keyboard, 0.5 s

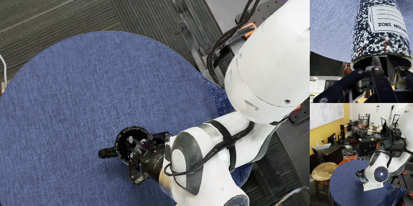R -45 1131 142, -52 74 42, -62 0 -78, 16. Camera 1288, 0 98 21, 100 0 0

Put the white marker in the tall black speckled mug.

> x15
